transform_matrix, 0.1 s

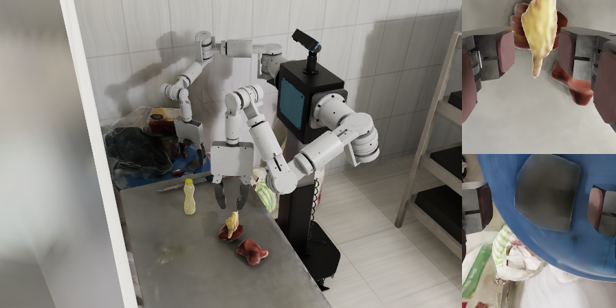R 467 -372 -95, -11 -15 -98, 63 -77 5, 101. L 498 340 160, 3 2 -100, -91 42 -1, 53. Camera 909 1477 1232, -28 -78 -56, -94 34 0
right matrix: 0.768 0.631 -0.105 0.467 0.615 -0.774 -0.150 -0.372 -0.176 0.051 -0.983 -0.095; gripper: 0.101
left matrix: -0.419 -0.908 0.026 0.498 -0.907 0.420 0.021 0.340 -0.030 -0.015 -0.999 0.160; gripper: 0.053

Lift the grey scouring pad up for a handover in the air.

right matrix: 0.766 0.634 -0.105 0.466 0.619 -0.772 -0.144 -0.374 -0.172 0.045 -0.984 -0.097
left matrix: -0.421 -0.907 0.026 0.498 -0.907 0.421 0.021 0.340 -0.030 -0.015 -0.999 0.160
